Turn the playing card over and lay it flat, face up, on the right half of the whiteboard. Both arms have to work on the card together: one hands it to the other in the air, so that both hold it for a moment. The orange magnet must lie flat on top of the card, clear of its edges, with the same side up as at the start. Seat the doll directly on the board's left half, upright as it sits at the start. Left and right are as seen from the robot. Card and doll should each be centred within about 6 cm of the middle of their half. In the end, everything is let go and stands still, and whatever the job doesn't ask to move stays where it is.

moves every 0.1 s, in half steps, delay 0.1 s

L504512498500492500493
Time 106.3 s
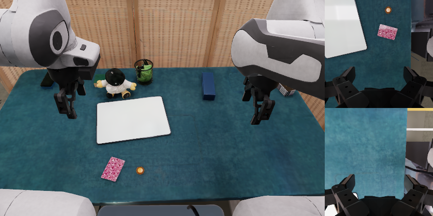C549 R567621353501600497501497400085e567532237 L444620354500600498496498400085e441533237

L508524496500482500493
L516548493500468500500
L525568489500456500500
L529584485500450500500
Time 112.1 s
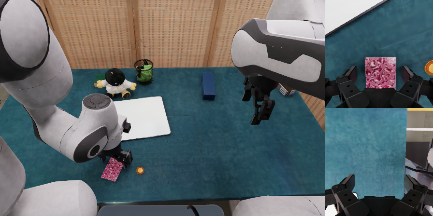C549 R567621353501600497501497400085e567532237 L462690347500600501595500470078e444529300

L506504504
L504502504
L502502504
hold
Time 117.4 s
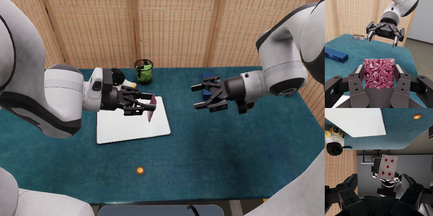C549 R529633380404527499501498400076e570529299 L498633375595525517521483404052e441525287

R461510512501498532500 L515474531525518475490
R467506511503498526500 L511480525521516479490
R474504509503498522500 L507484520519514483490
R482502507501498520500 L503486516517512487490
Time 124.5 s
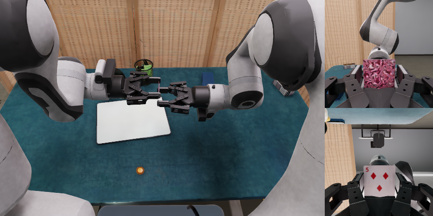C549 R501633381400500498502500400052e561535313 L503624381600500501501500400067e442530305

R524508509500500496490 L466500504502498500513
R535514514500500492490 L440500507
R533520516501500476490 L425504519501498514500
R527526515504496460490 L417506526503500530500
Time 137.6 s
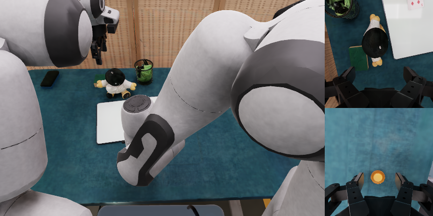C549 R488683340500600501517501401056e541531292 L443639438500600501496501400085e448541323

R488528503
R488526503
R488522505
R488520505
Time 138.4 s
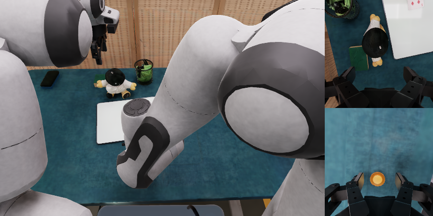C549 R488685340500600501517501401056e538533293 L443639438500600501496501400085e448541323

R490514506
R494510506
R498506504
hold
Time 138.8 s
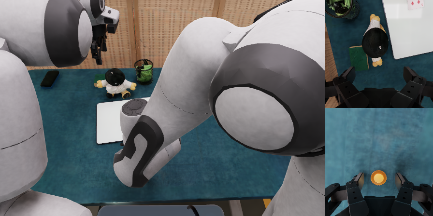C549 R487687341500600500518500402056e537534295 L443639438500600501496501400085e448541323

hold
R500496498
R502496498
R502496498
R502496498
R502496498
R502496498
R502496498
R502496498
R502496498500502498460
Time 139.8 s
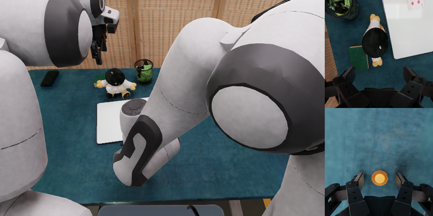C549 R486687341500600500518500402056e536534295 L443639438500600501496501400085e448541323

R502496498500502498460
R502496498500502498460
R502498496500502498467
R502498496500502498476
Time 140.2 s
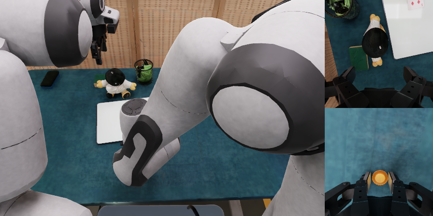C549 R486687341500600500518500402029e536534295 L443639438500600501496501400085e448541323

R504500496498500498482
R504500496498500498482
R504500498498500498482
R504500498
hold
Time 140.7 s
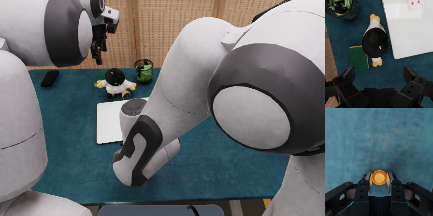C549 R486687341500600500517500402027e537534295 L443639438500600501496501400085e448541323

hold
hold
hold
hold
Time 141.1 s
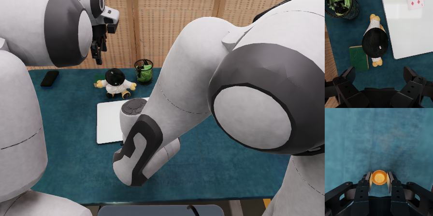C549 R487687341500600499517499401027e537534295 L443639438500600501496501400085e448541323

R498476502
R498454504
R499430524
R500414544
R501428570
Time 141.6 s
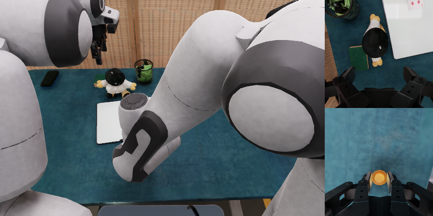C549 R487682342501600499518499402027e540532293 L443639438500600501496501400085e448541323

R504446586
R505472578
R506492584
R506502590
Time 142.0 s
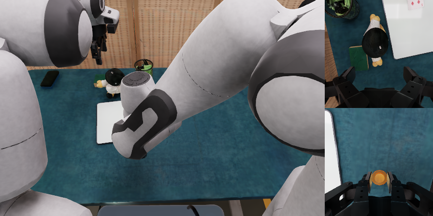C549 R488672352500600500515500401027e546530291 L443639438500600501496501400085e448541323

R502510598
R501514606
R499518612
R497520610
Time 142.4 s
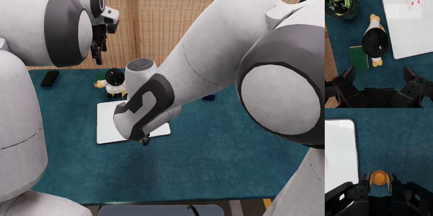C549 R490670364500600500516500401027e545531295 L443639438500600501496501400085e448541323

R495522610
R493522610
R493522608
R493522610
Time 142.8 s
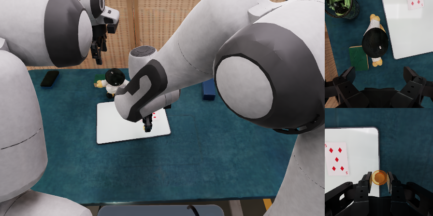C549 R491670378501600501516501401027e542534301 L443639438500600501496501400085e448541323

R493524610
R491524602
R490530598
R490532590
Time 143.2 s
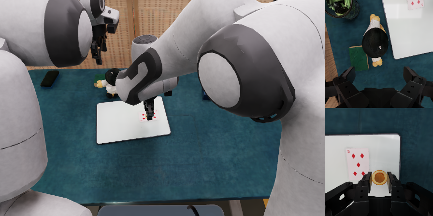C549 R493669392502600501516501401027e539538308 L443639438500600501496501400085e448541323

R488536580
R487534559
R486542541498496504490
R485548527498496504490
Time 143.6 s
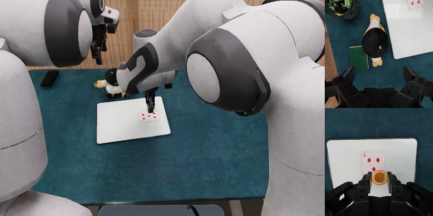C549 R493671402502600501516501401027e537543313 L443639438500600501496501400085e448541323

R485552519496496504490
R485550517498496506490
R485546519498498506490
R485544519500498508490
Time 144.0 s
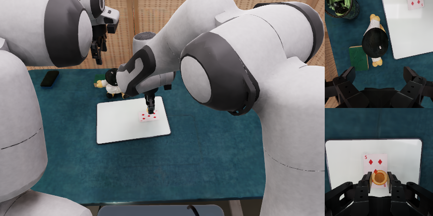C549 R493674403503600500516499401027e535545315 L443639438500600501496501400085e448541323

R485544519500498508490
R485540517500496508490
R483538517502496508490
R481536517502496508490
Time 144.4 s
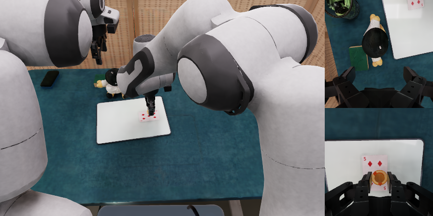C549 R494677403504600499516498401027e534546317 L443639438500600501496501400085e448541323

R481532517502498508490
R481530517502498508490
R483528517502498508490
R483526517502498508490
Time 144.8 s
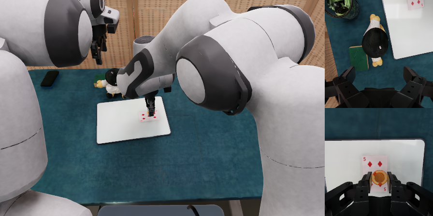C549 R494678403504600499516498401027e534547317 L443639438500600501496501400085e448541323

R483526517502498508490
R485524515502498506490
R491518512
R494510508
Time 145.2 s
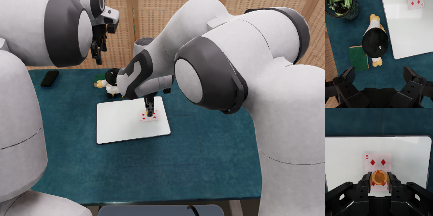C549 R492680404501600500517499401027e533548319 L443639438500600501496501400085e448541323

R496502502
R498496500
R500494498
R502494496
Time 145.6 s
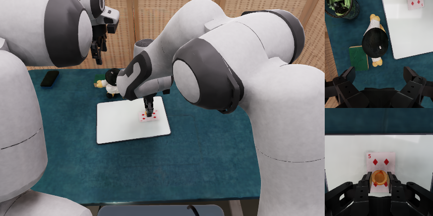C549 R491682405501600500517500402027e533550320 L443639438500600501496501400085e448541323

R502496496
R502496496
R502496496
R502496496
R502496496
R502496496
R506496492
R510496490
R510502490
R510508490
R508510492
R508512494
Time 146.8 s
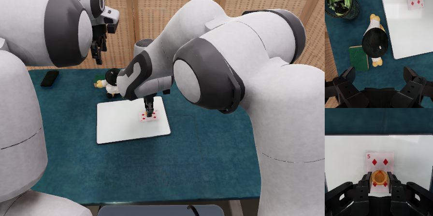C549 R491682405501600500517499401027e533549320 L443639438500600501496501400085e448541323

R506512496
R504512498
R504510500
R504510500
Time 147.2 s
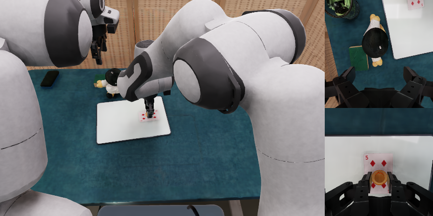C549 R492682404501600499517499401027e533549320 L443639438500600501496501400085e448541323

R502508500500500502516
R502506500500500502516
R502504500500500502516
R500502500500500500508
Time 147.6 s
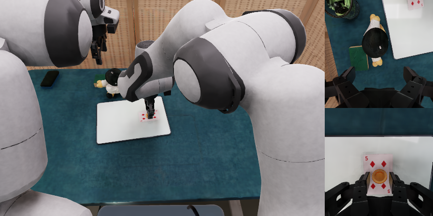C549 R492683404501600499517499401039e533549320 L443639438500600501496501400085e448541323

R500476500
R500450498
R514426495500500500540 L510510500
R531408487500500500540 L520520501
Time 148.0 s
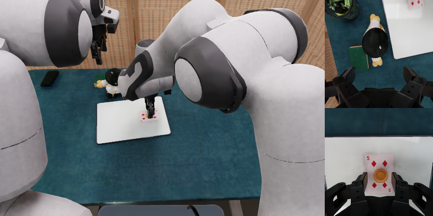C549 R492681405500600500517500401044e534548319 L443639438500600501496501400085e448541323

R543408480498500498539 L528526499
R567418471496498496530 L536536502
R584428464496498494520 L540540502
R586442462496498494511 L538540504
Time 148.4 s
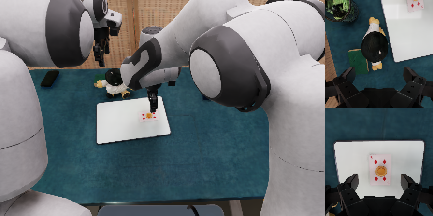C549 R496669405497600502517502401078e539542314 L446641438501600501495501400085e449541323

R594452458496498494500 L532536503
R596456454496498494500 L526528505
R602456453496498494500 L524524505
R578464459496498494500 L518516505
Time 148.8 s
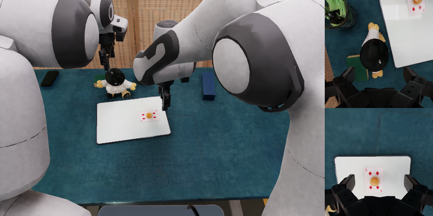C549 R507663402498600502517502401085e546536309 L451646438501600501493501400085e450542324

R580462460496498496500 L514514505
R582462460496498496500 L512512505
R592460458496498496500 L512512505
R576466463496498496500 L512510503
